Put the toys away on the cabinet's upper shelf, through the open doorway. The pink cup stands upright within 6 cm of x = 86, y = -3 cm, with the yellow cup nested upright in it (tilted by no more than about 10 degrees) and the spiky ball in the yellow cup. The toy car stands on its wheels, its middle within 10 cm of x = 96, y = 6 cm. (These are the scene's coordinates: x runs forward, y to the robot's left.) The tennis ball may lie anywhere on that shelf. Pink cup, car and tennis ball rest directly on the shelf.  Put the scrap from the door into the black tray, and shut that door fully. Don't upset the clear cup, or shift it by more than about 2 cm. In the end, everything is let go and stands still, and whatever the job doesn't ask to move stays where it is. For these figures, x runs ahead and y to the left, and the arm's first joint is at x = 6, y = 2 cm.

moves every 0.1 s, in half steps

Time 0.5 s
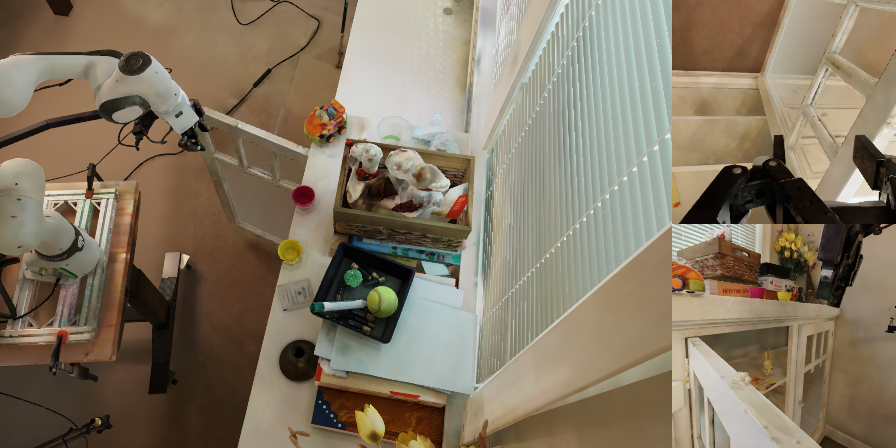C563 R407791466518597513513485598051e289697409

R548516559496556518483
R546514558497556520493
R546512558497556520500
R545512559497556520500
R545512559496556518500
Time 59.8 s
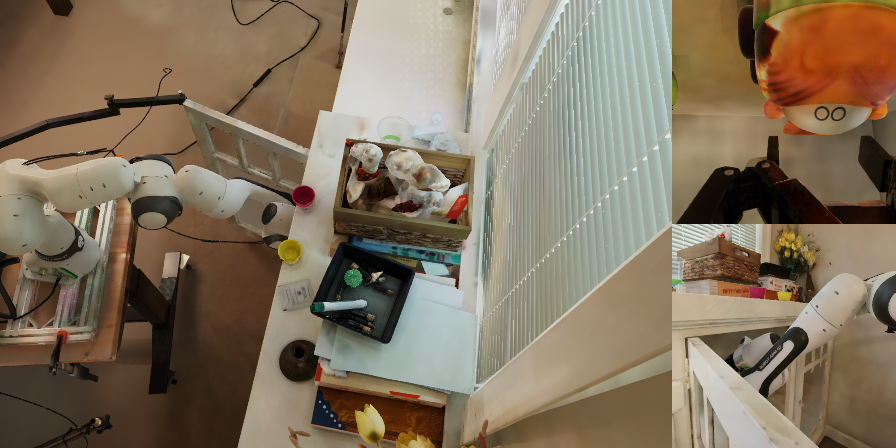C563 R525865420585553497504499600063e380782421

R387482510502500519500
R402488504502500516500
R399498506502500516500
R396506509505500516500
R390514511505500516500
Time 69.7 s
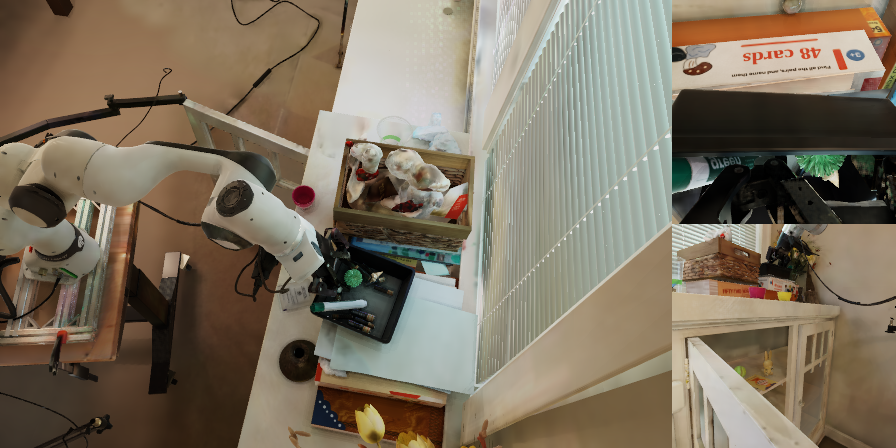C563 R507753349556583492524492597054e357721391

R530510497
R528506497
R526502498
R523502497
R523502497
R523502497
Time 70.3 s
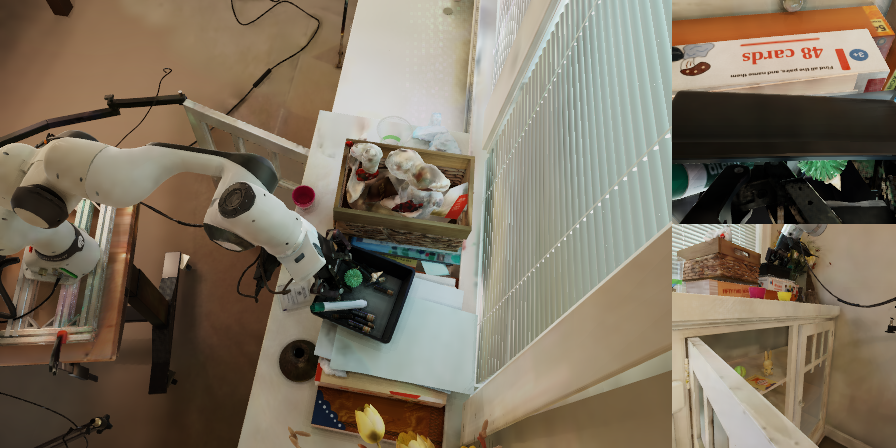C563 R508754349556582492524493597054e358722391

R523502497
R519500498
R513500498
R506500498
hold
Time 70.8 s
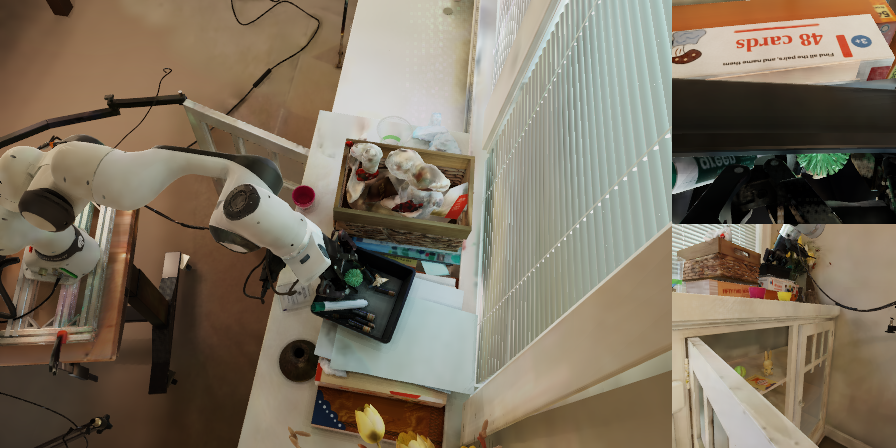C563 R511754348558581492524492597054e360724390

hold
R496500501
R494500502
R494500502
R494500502
R494500502
R494500502
R494500502
R494500502
R494500502
R494500502
R494500502
R494500502
R494500502
R494500502
R496500501
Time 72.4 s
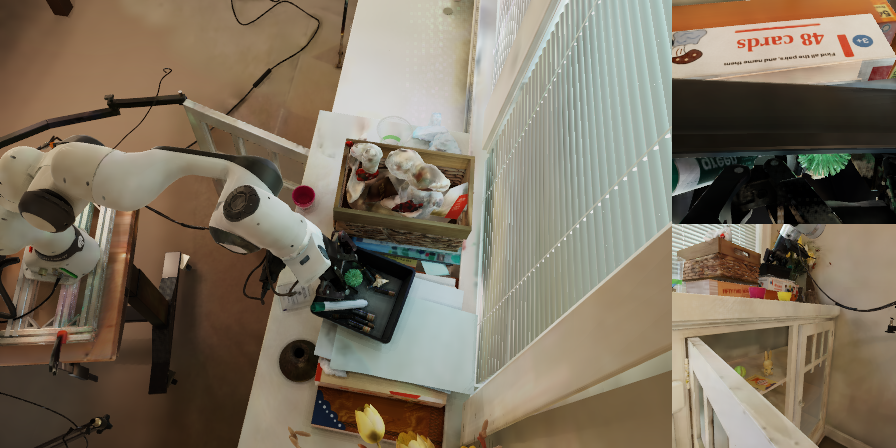C563 R511754348558581493524492597054e360724390

R497498502500498500460
R498498501500498500460
R500496500500500500460
R502494499500500500460
R502494499500500500468
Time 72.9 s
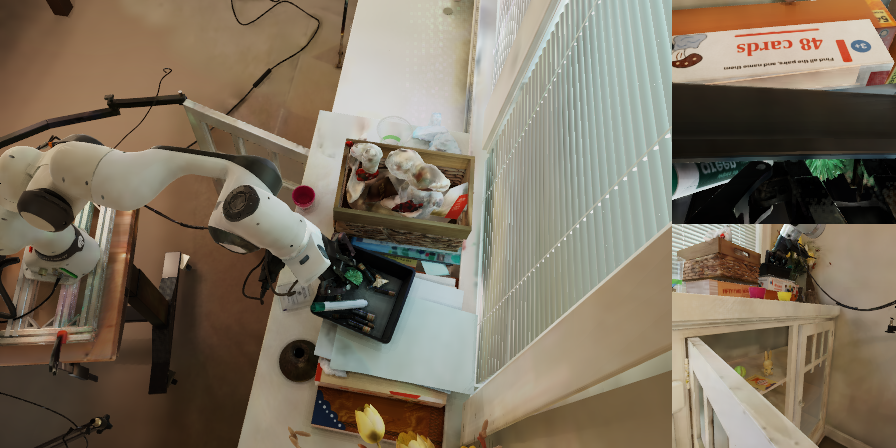C563 R510754349557582493524492597032e360724390

R503496498499500498468
R503496498500500497468
R503496498
R503498498
R503498498
R504498499
R504498499
R504498499
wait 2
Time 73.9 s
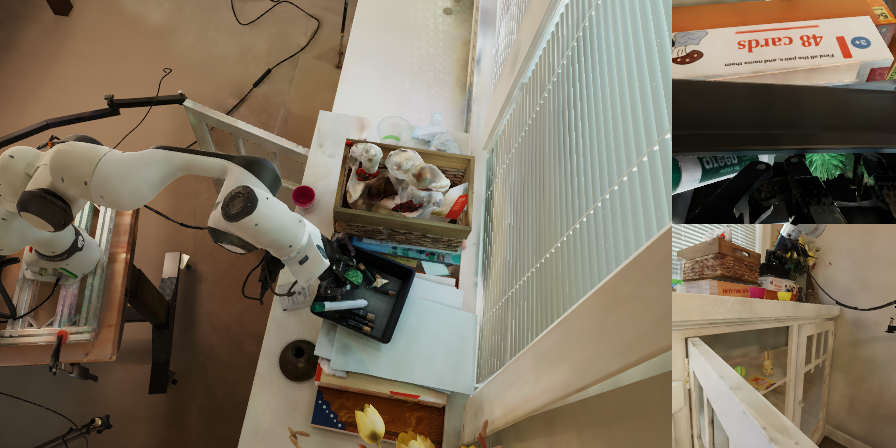C563 R510753348558581493523491597032e360724390

hold
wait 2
R498466501499500498490
R494430502498500494490
R471400525497498492490
R447386545496496495490
